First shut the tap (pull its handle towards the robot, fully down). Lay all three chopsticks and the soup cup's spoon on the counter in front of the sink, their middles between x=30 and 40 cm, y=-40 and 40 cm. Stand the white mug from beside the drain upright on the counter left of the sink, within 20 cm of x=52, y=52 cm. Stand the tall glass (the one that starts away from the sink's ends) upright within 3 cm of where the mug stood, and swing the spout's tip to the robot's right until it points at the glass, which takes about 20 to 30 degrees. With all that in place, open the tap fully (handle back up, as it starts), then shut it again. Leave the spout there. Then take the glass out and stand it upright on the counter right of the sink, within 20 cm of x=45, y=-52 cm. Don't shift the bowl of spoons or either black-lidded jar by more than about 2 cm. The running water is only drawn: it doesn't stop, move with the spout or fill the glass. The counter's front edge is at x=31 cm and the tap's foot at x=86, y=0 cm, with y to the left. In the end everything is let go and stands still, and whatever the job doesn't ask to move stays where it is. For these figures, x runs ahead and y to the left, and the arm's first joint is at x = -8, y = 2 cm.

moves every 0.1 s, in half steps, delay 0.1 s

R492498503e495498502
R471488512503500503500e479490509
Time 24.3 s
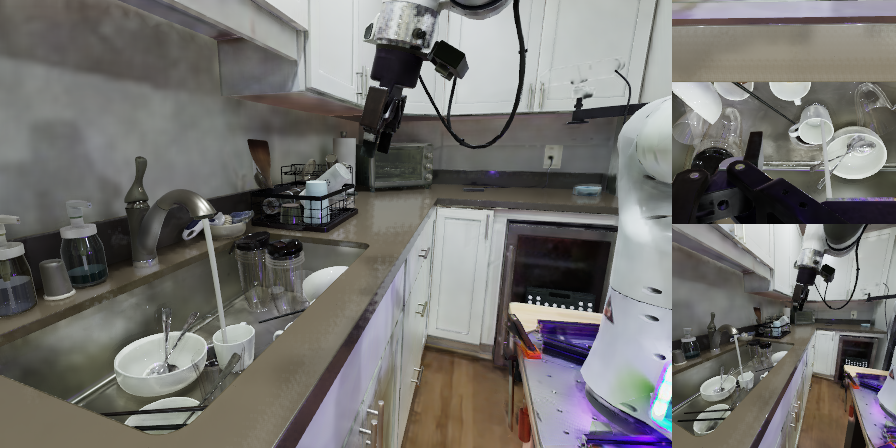C513 R516507397480597514461505408087e636424337

R437476526505500509500e455480520
R395462545506500516500e424468536
R353452562508500518500e390458552
R315450575509500521500e356456566
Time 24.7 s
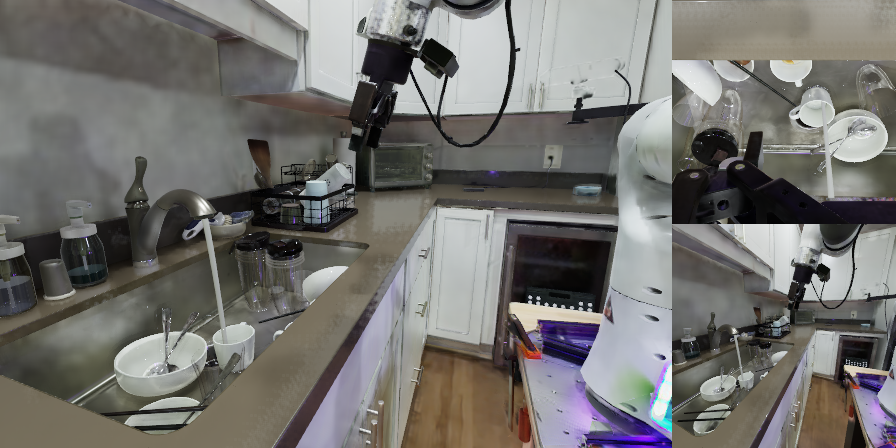C513 R509504400475595517461506408087e631422339

R283454585509500525500e327458577
R255464589510502528500e303470587
R238478593509502530500e288488594
R303490568504502521500e336498572
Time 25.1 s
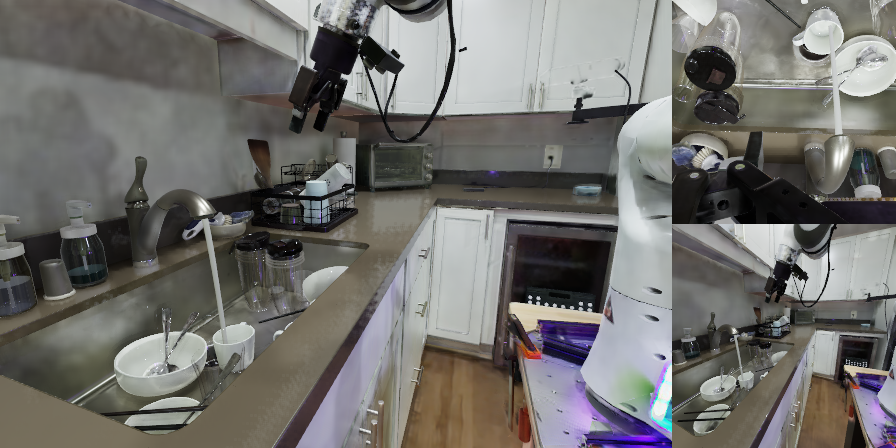C513 R482496412461589523461506408087e613417347

R297500567504500521500e333514573
R288504568506500526500e330532575
R267506572508500534500e318550578
R260524571507500535500e311570579
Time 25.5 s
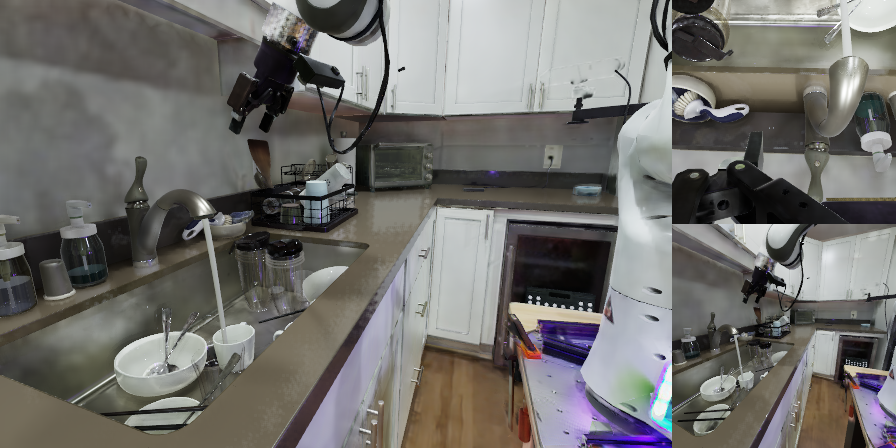C513 R453496421451583526461506408087e589418357

R271540567507500535500e316586577
R291548560506500533500e330596570
R316546551505500530500e354598560
R346538542504500528500e379592547
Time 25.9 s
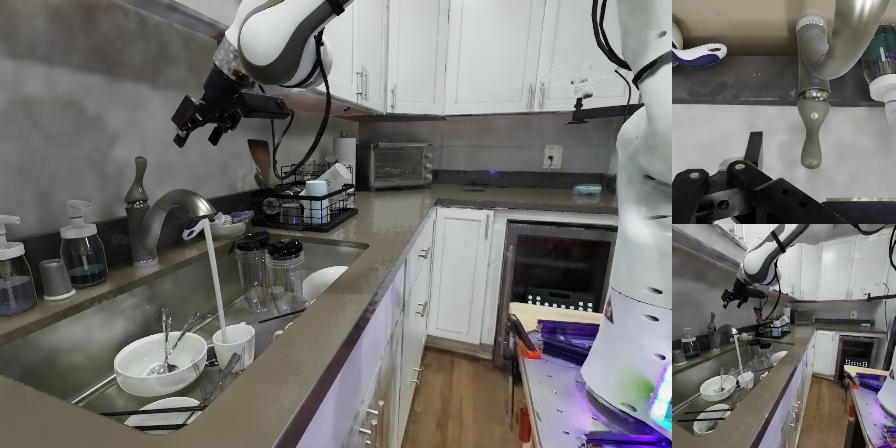C513 R425503429438573529461503408087e566428367

R378526534503502523500e407580535
R412512524503502519500e436560523
R443498517501502513500e462538514
R464486513502500510500
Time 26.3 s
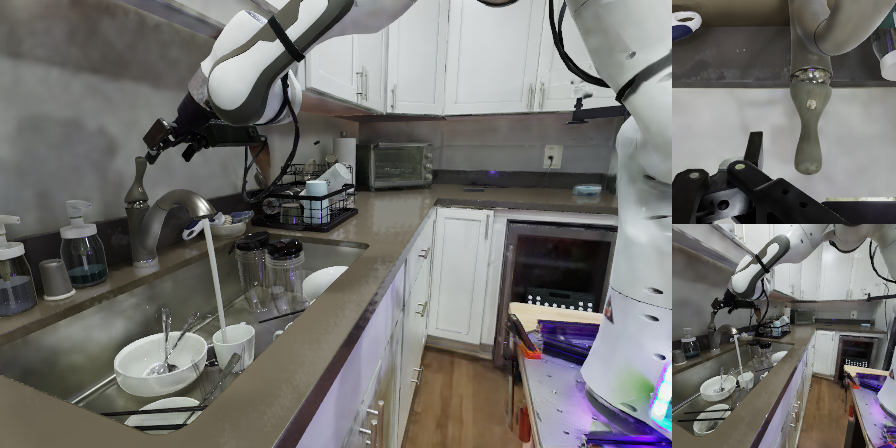C513 R409510432432567529461501408087e554438372

R476482510501500507500
R484482506
R487484505
R489488506
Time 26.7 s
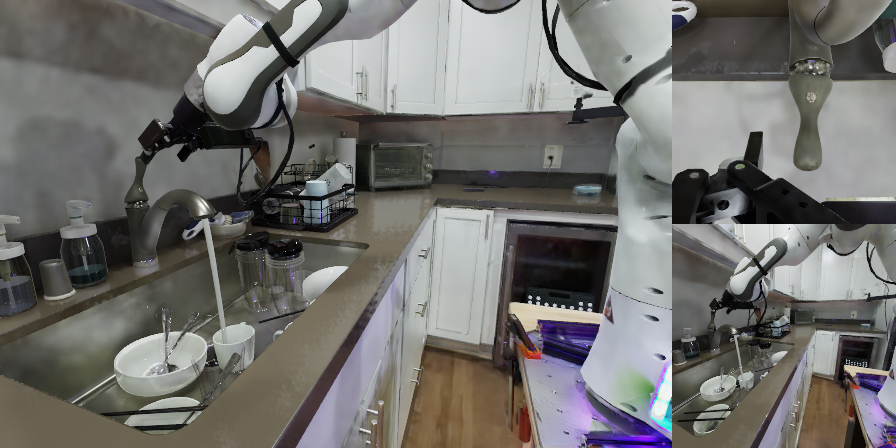C513 R407509433431566530461501408087e552439373

R489490506
R491496505
R494498504
hold
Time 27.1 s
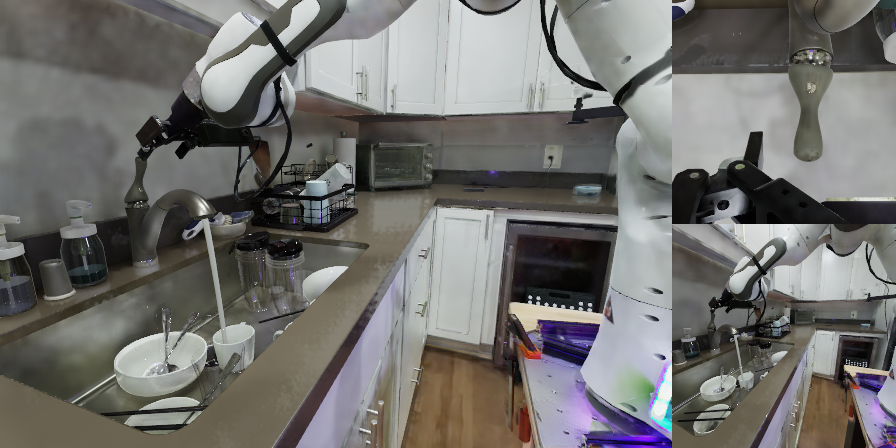C513 R406508434430564530461500408087e551440373

hold
hold
hold
hold
R484502508501500498460
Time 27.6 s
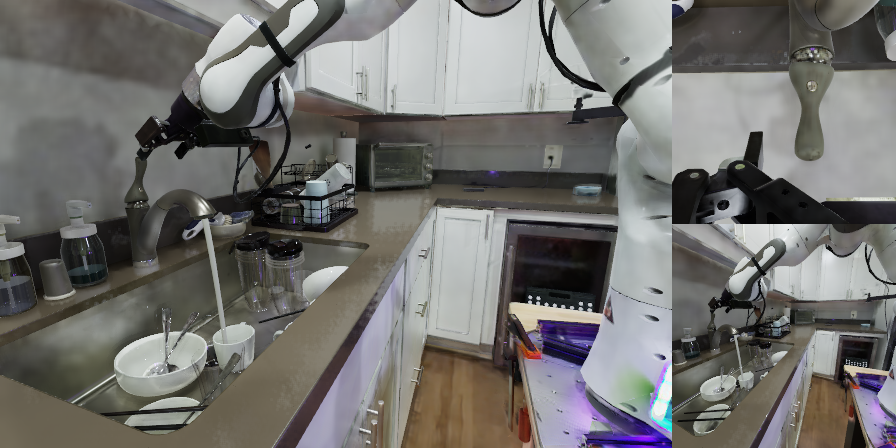C513 R405508434429564530461500408087e551441374

R464504520501500498460
R448510526501500498461
R445514529499500497471
R445516527499500497481
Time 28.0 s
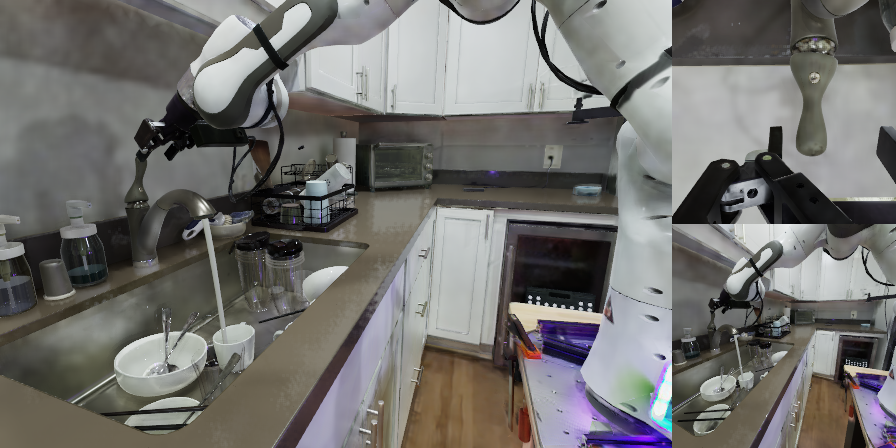C513 R402508436429564530461500408059e548443375

R456514523499500497491
R463512517
R469510513
R474510511
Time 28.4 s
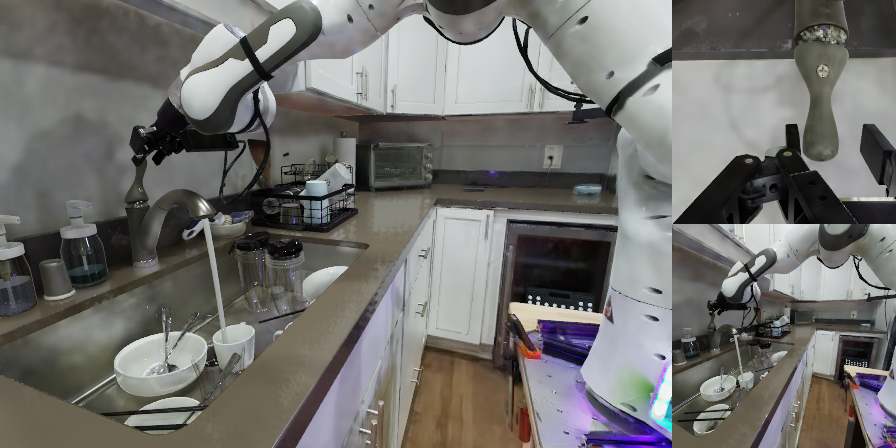C513 R396510439429563530461500408045e544449377

R476508510
R477510508
R479510509
R482510506
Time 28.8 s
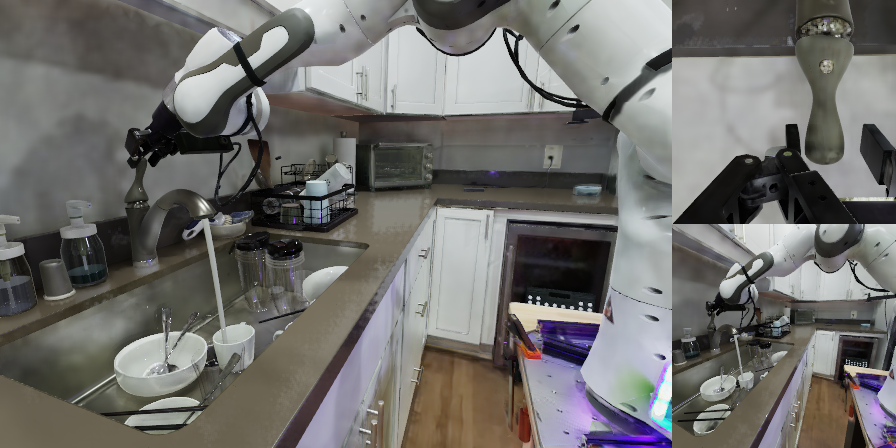C513 R393511440429563530461500408045e542453378

R488506504
R493504501
R496502500
hold
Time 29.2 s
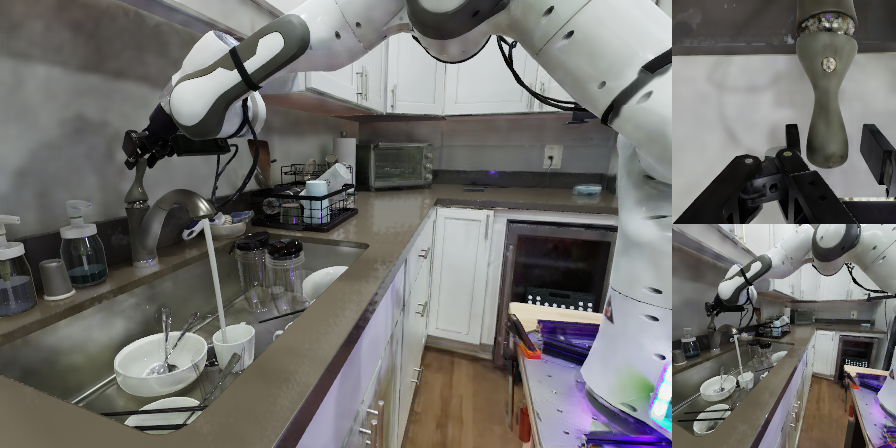C513 R391511441428563530461500408045e540455379

hold
hold
R498504499499500497460
R498504499501500498460
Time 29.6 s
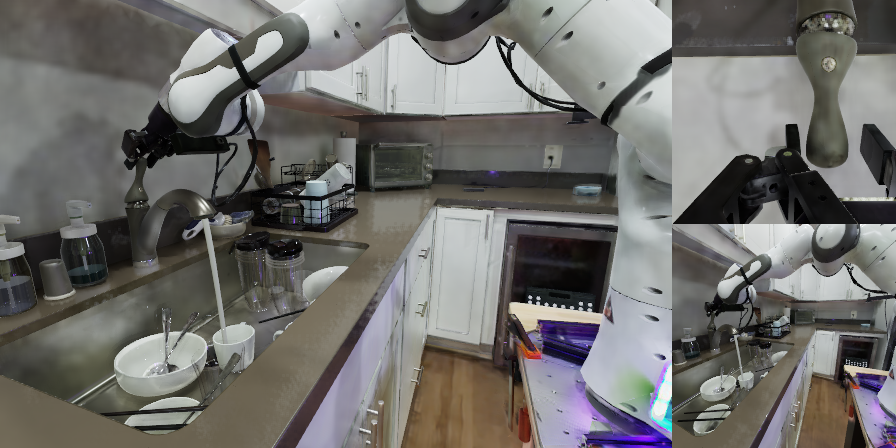C513 R391511441429564530461500408044e540456379

R498504499500500500460
R498502499500500500467
R499502497500500500473
R499504497500500500473
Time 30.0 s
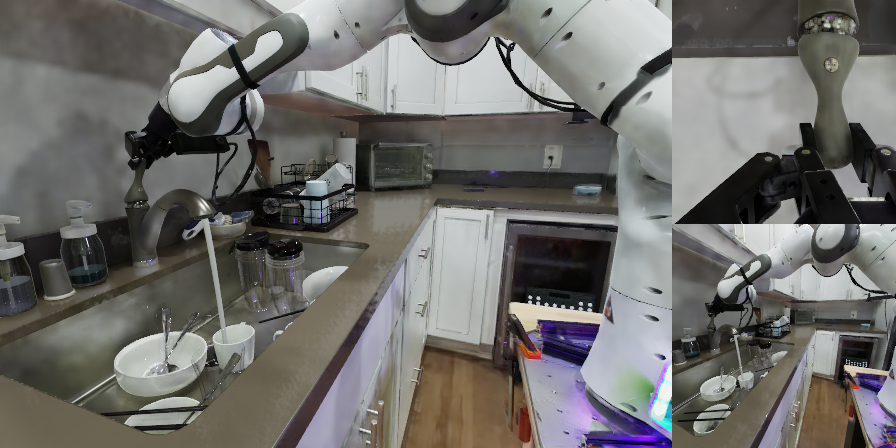C513 R391512442430565530461500408027e540456379

R499502497500500500473
R499502497
R499502497
R499502497
R499502497
R499502497
R499502497
R499502497
R499502497
R507506494
R517508490
R528512484501500503490
R540518478
R550524473
R558528470502500501490
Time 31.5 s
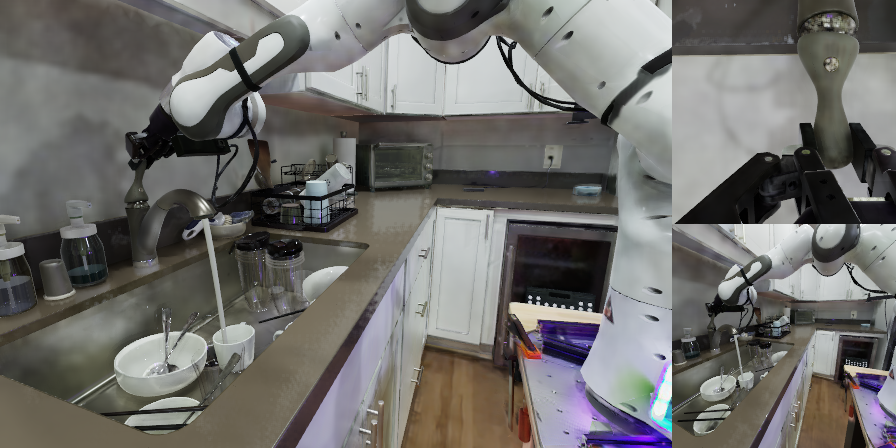C513 R391512441428562531461500408027e540455379

R555528471
R558532470499500497490
R560536471499502497490
R556534474
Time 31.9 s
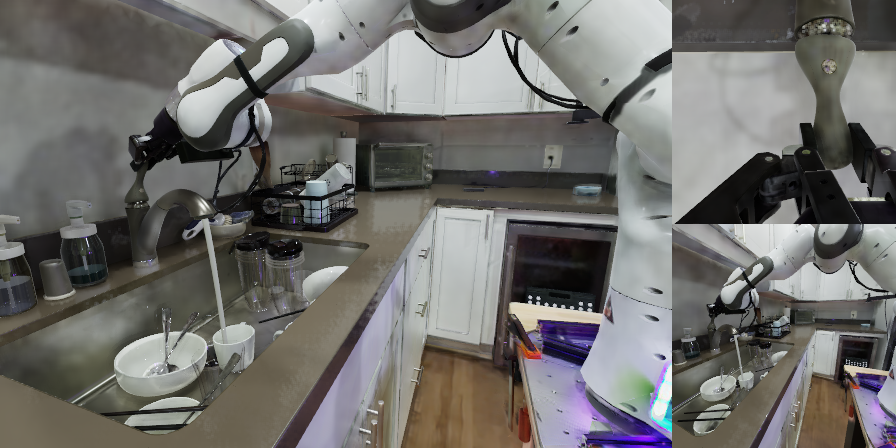C513 R393512440425558532461500408027e541453378

R556536476499502497490
R555536477498502499490
R555538477497502501490
R555540477497502501490
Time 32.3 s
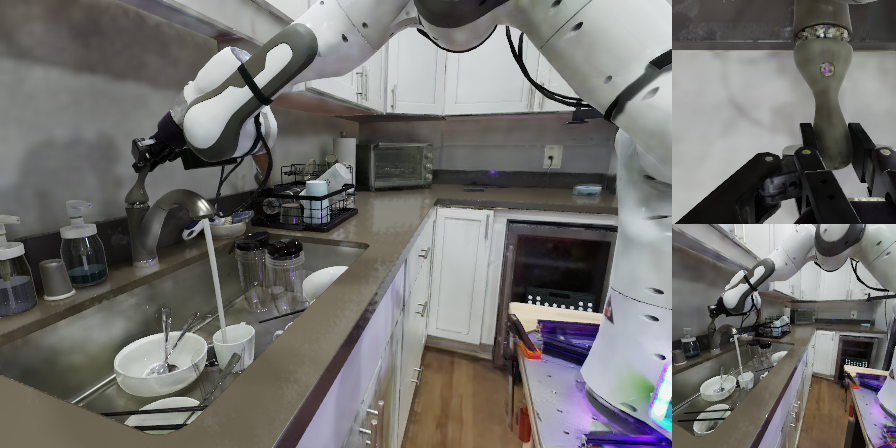C513 R394513439423554533461501408027e542452377

R552540478497502501490
R552540478497502501490
R550540480
R549540481495502496490
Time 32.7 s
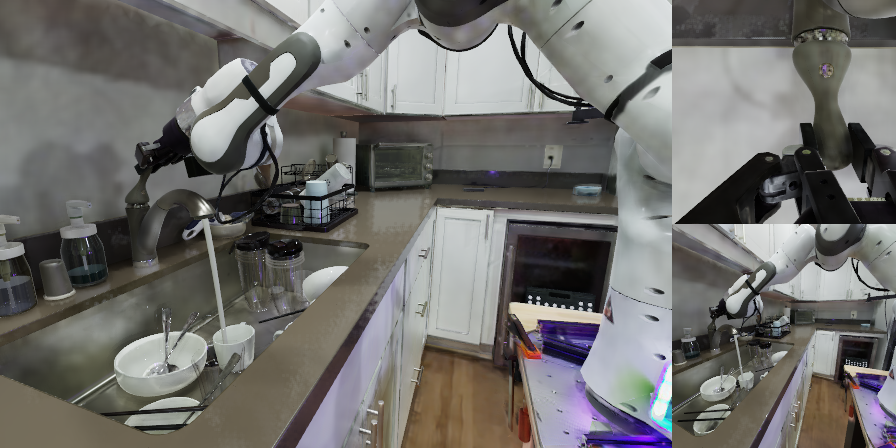C513 R396513438420549534462501408027e542452376

R546540482494502493490
R544538484494502493490
R544538484493502491490
R541538485493502491490
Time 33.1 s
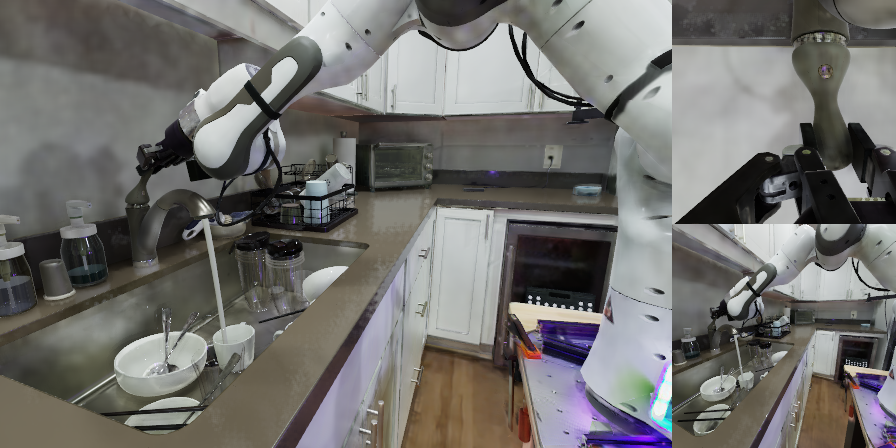C513 R397514437419548534462501408027e542452376

R541536485493502491490
R541536485493502491490
R540536486493502491490
R538536486493502491490
R538536486493502491490
R538536486493502491490
R538536486493502491490
R538536486493502491490
R538536486493502491490
R538536486493502491490
R538536486493502491490
R500500500500500500490
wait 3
R500500500500500500514
R500500500500500500509
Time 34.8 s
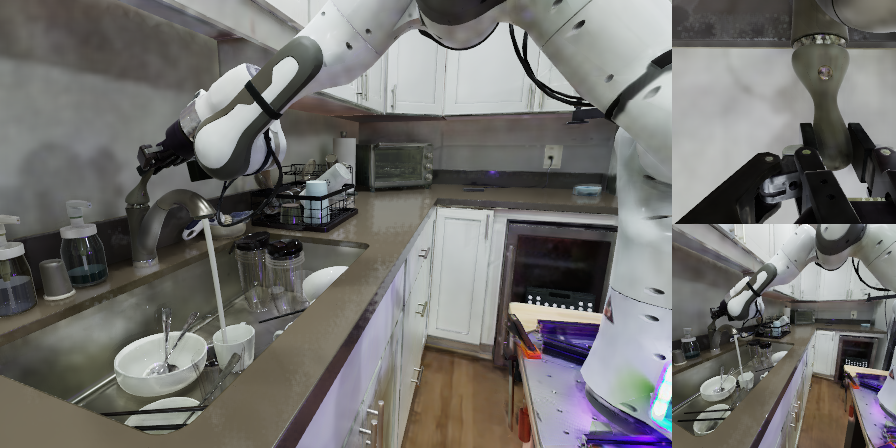C513 R397514437419548534462501408027e542452376

R500500500500500500509
hold
R502494505
R503490508
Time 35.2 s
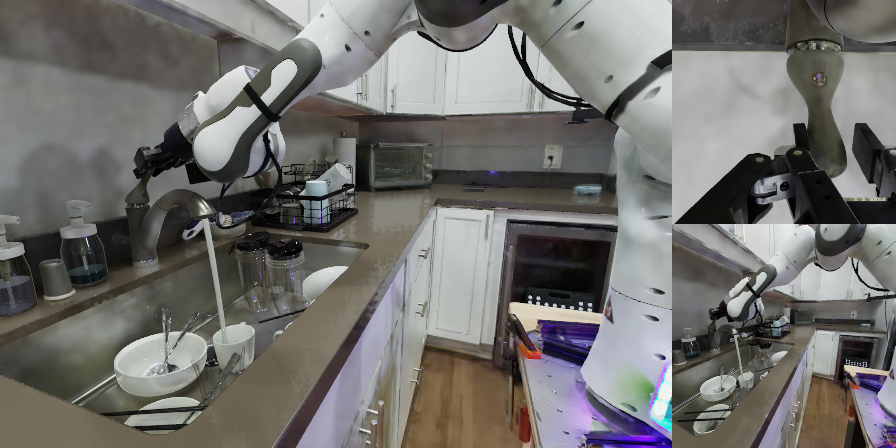C513 R396515436419548534462501407035e542452376

R504492506
R504494502
R504498500
R504498500
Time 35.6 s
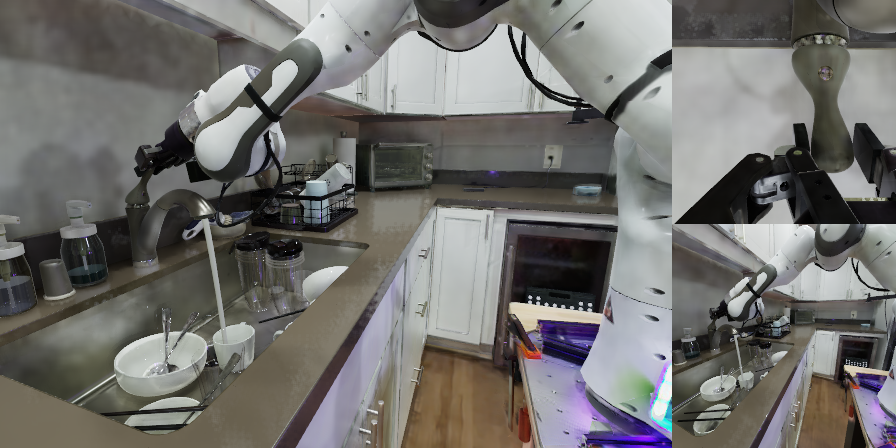C513 R396514437419548534462501408035e542452376

R504498500
R505498498
R508496497
R508496497495500491500
R508498497491502481500
R508498497487504473500
R505494498484504470500
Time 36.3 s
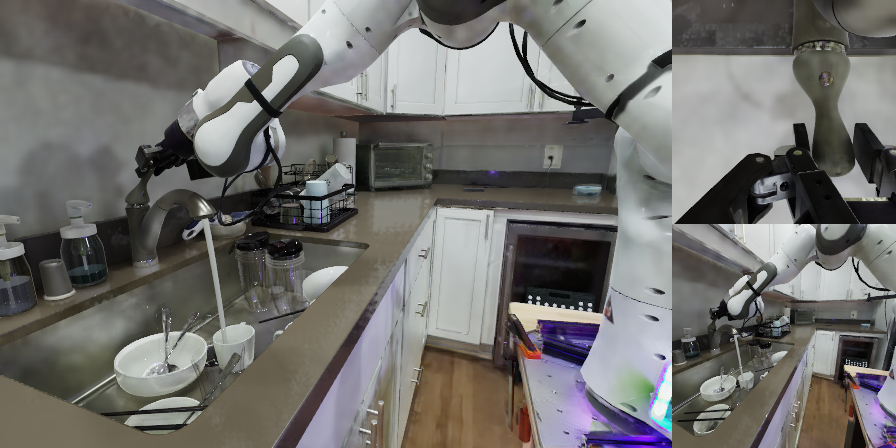C513 R397515438422553534461501408035e542451376

R502494494484504470500
R500498494484502470500
R497500492490502478500
R494500493492500488500
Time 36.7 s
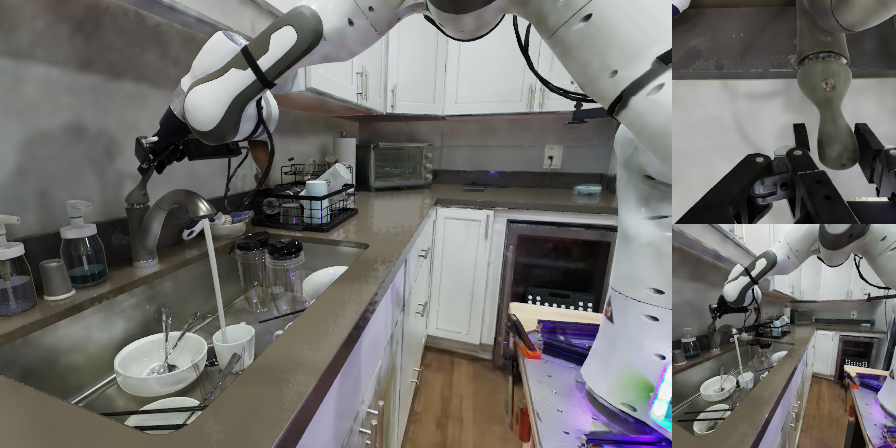C513 R398514438432567531459501409035e544449375

R494502493495500496500
R494506493
R494506493
R494506493
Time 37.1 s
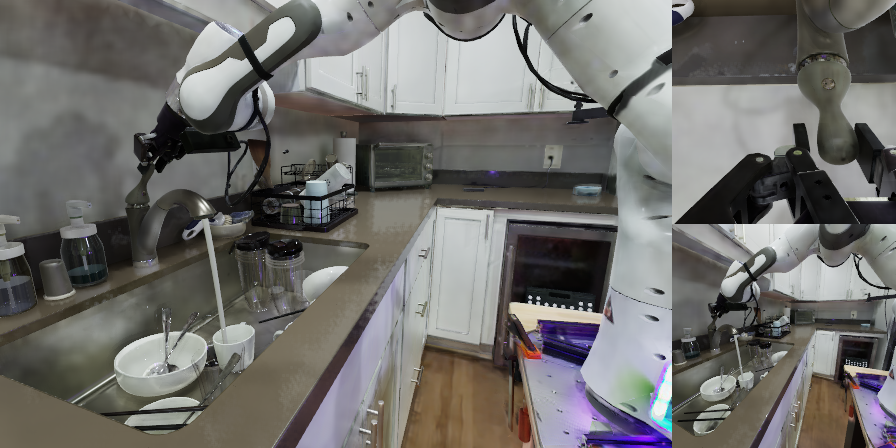C513 R398514438435569530459501409035e544449375

R494506493
R493504495
R493502497
R494502500
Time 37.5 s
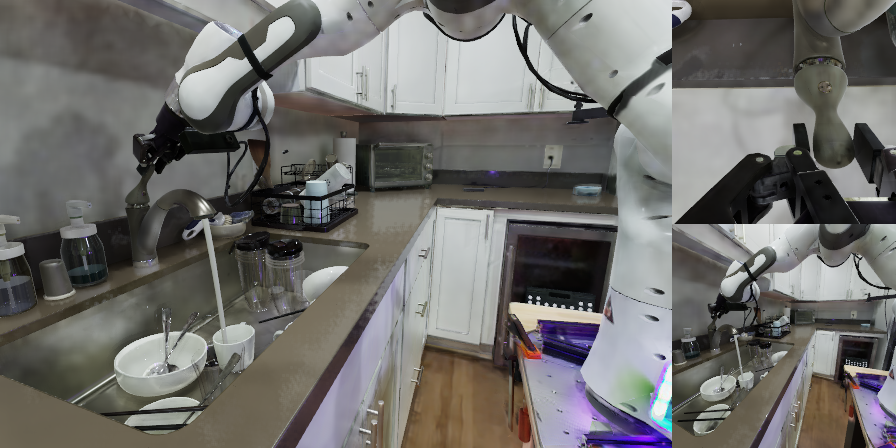C513 R398514437435570530459501409035e544449375

R496502500
hold
hold
hold
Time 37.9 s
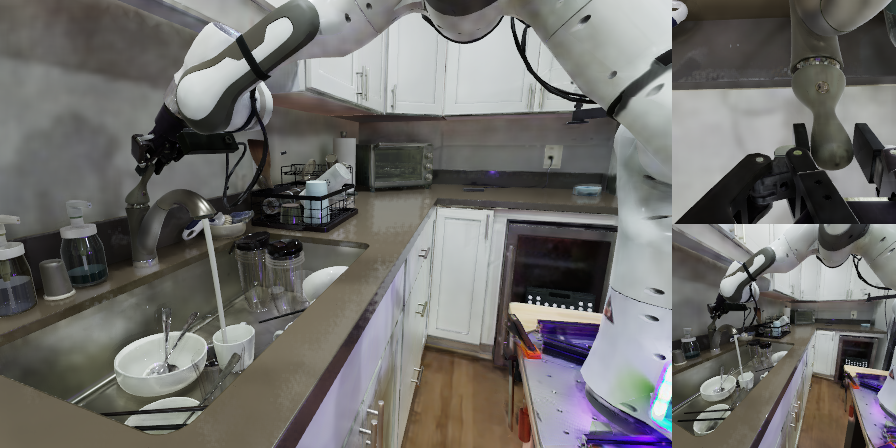C513 R398515437435570529459500409035e543449375

R499500502500498500464
R499500502500498500464
R499500502501498498467
R499500502503498499473
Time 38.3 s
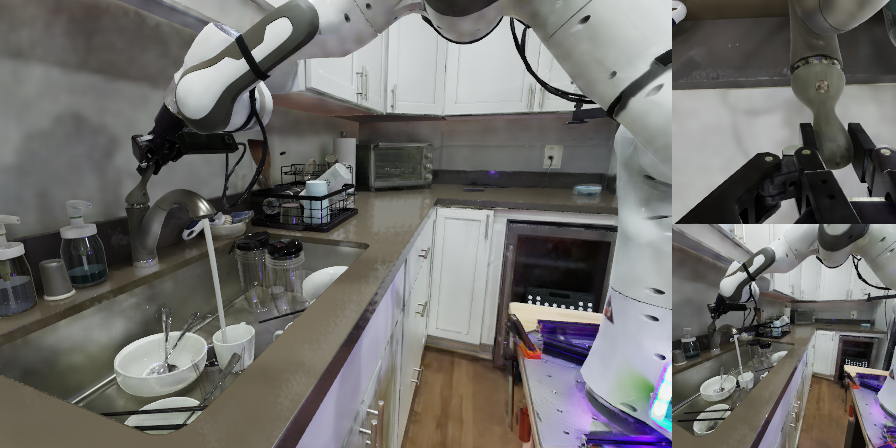C513 R397515437434570529459499409027e543449376

R499500502503498499473
R499502502503498499473
R508506497506496507490
R511512494508496512490
R514514493508496516490
R519516491508496518490
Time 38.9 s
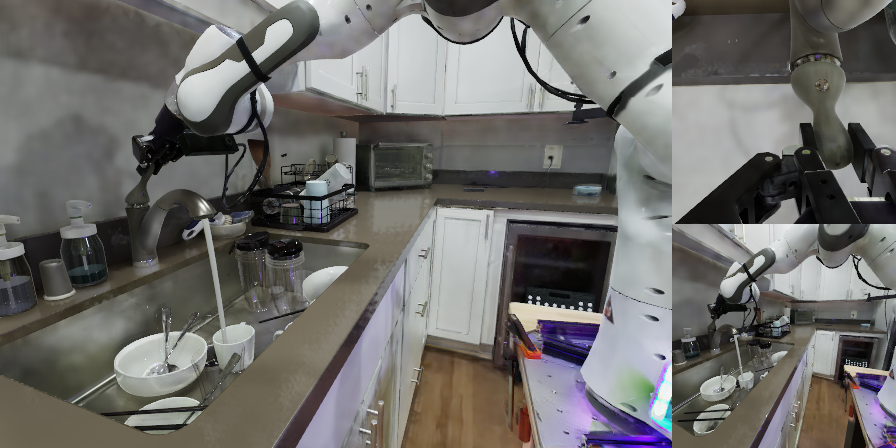C513 R397514437432568530460500408027e543449376

R524520488508498518490
R527522487506500516490
R530526486506500516490
R530526484505500513490
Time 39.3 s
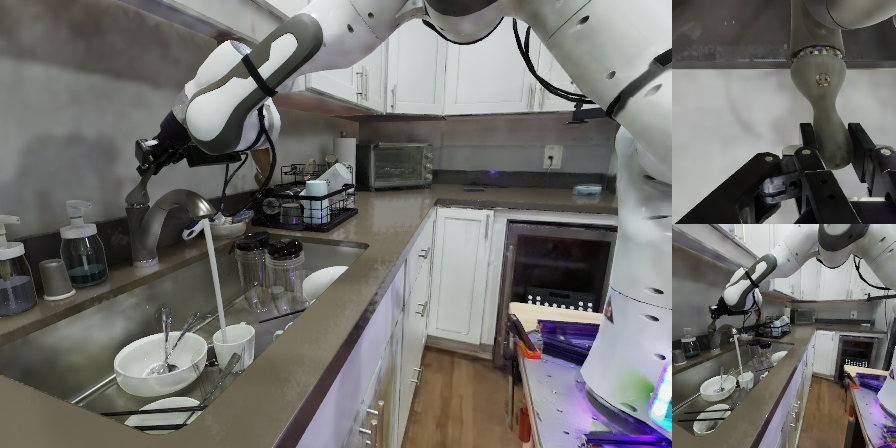C513 R397514437426559531462501408027e544449376

R530528484504502512490
R530528486503502508490
R528528486501502507490
R527526487
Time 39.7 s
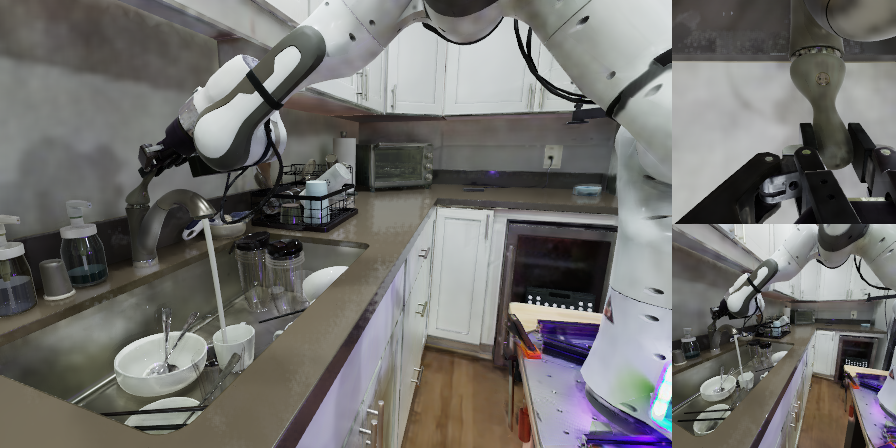C513 R398515436422553533462501408027e543449376

R524526488
R524524488
R522524490
R522524490
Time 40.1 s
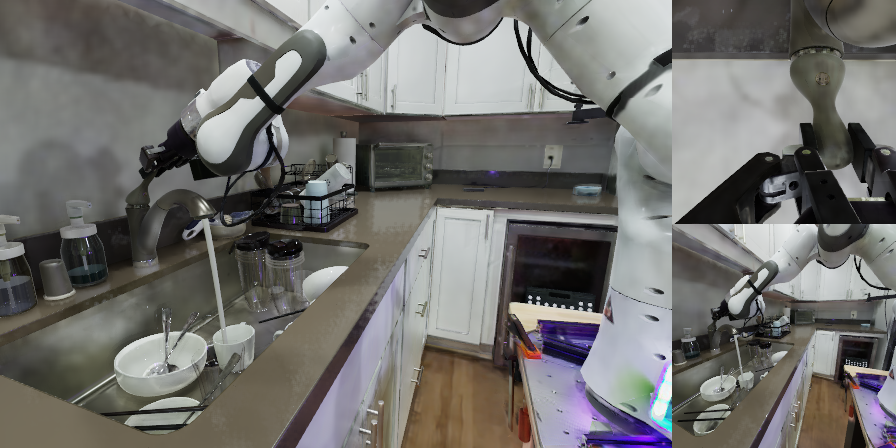C513 R399515436421551533462501408027e543450376

R522524490
R521522491495502496490
R519520491496502494490
R516518494496502494490
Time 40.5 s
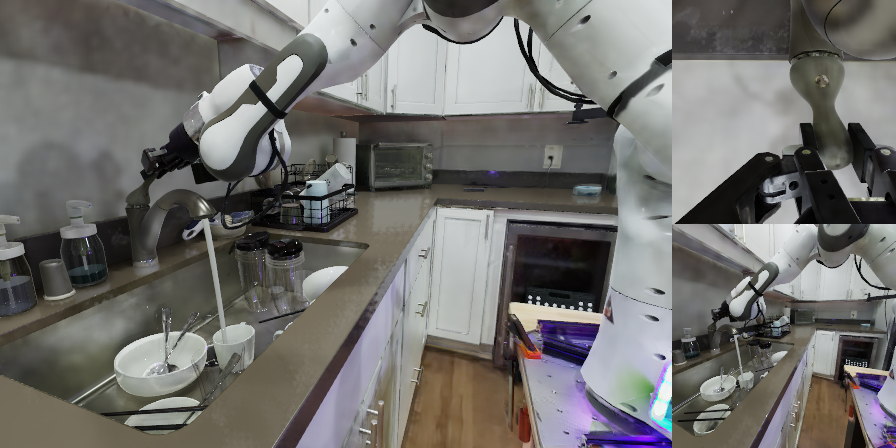C513 R400516436420550534462501408027e543449375

R513514495496502494490
R510512496495502496490
R510512496495500496490
R510512496495500496490
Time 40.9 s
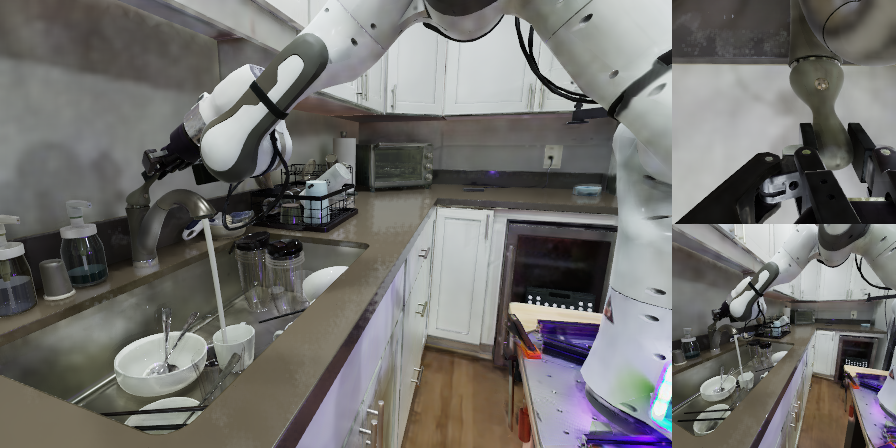C513 R400517435421550534461501408027e543449375

R510512496495500496490
R510512496495500496490
R510512496495500496490
R510512496495500496490
R510512496495500496490
R510512496495500496490
R510512496495500496490
R513516495
R516520492497500497490
R516520492
R516520492
R516520492
R516520492
R516520492
R516520492
R516520492
R516520492
R516520492
R516520492
R516520492
R516520492
R516520492
R508510497497500497525
R500500500497500497525
R503498499497500497525
R498484499497500501518
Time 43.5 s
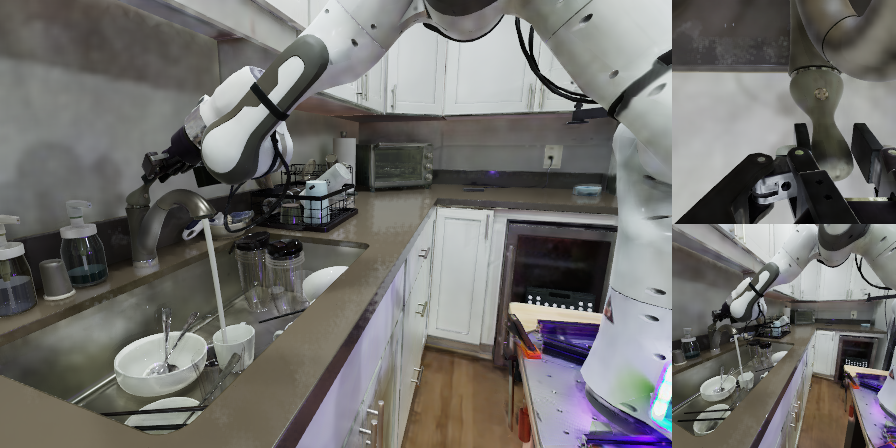C513 R401519435422552534461501408039e543449375

R511458494498500504508
R527440487
R546426474499498502500
R559418462500498500500
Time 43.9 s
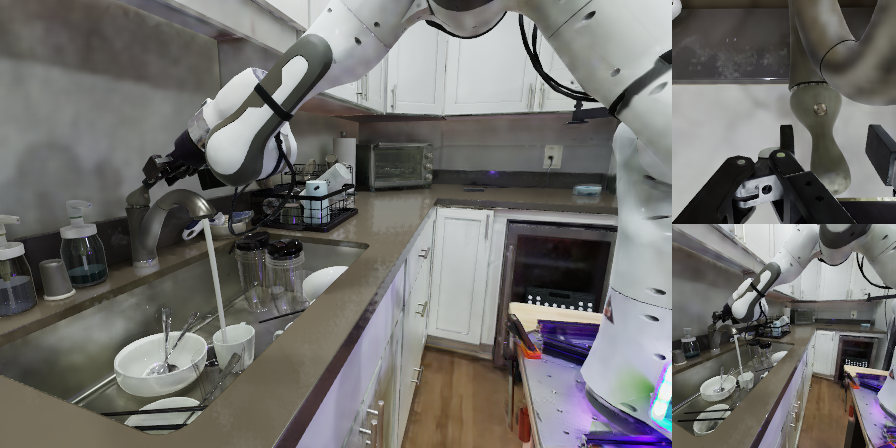C513 R404520434423554533461501408052e545447374

R564420446499494493500
R563428431499492487500
R561442421498488480500
R557450415499486476500
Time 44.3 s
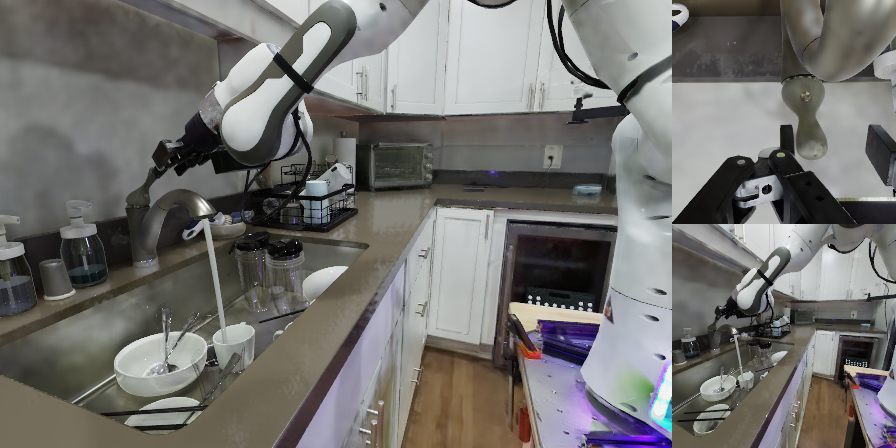C513 R413514428425558531462500408052e553438370

R551462413499484476500
R547470413502484475500
R541484413502484475500
R533492416501484477500
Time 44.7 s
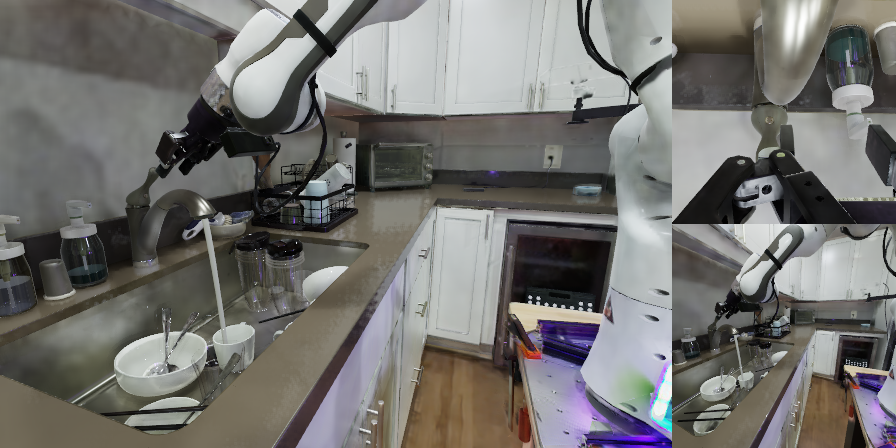C513 R421514415432569525467502406052e561430365

R527500420501484477500
R523502425503484477500
R517506427503484477500
R513510427502484479500
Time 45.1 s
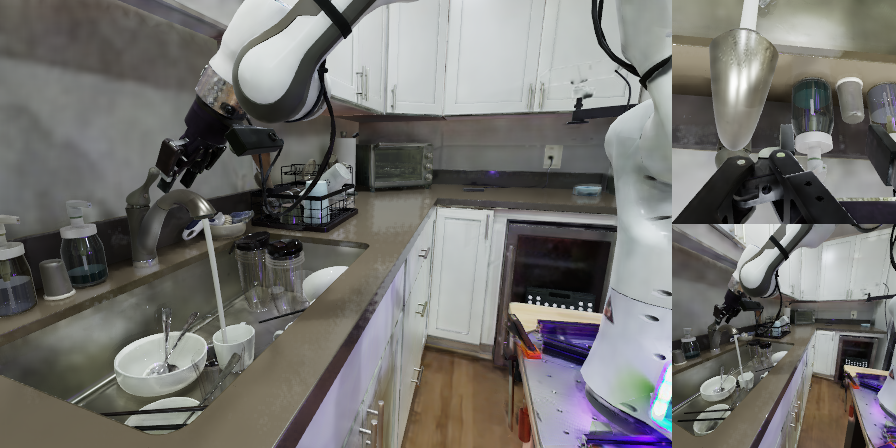C513 R427520402441579519473504404052e565427361

R509514430502484479500
R506518433502484479500
R500522437502484479500
R497524440502484479500
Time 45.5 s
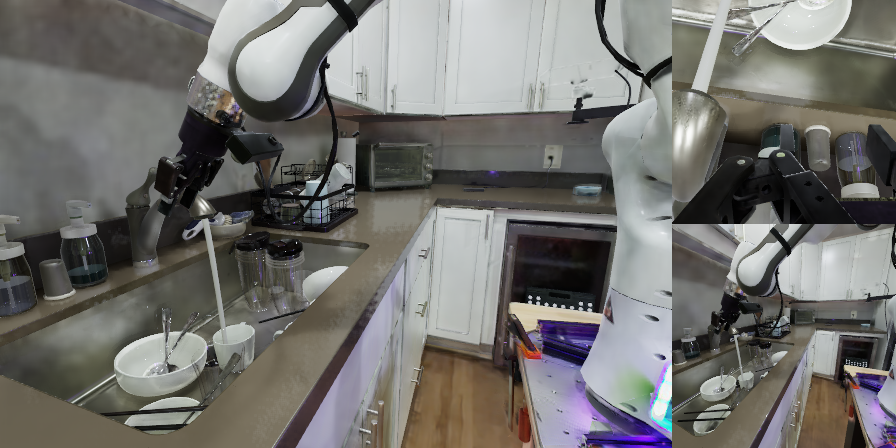C513 R432528391452586514479504402052e566426359

R491528444501484481500
R486534446501484481500
R481538447501484481500
R475538446500482480500
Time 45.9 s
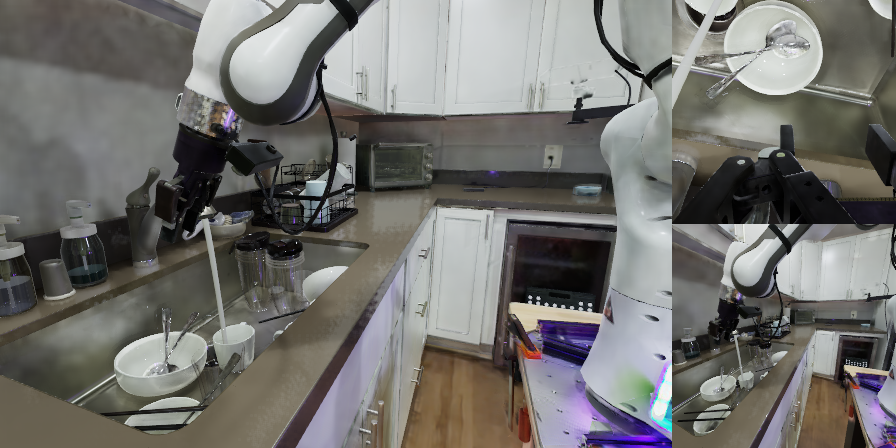C513 R437537381463592510485504401052e564427358

R468536446500482480500
R464536446500482480500
R462536445500484480500
R462538445499484482500
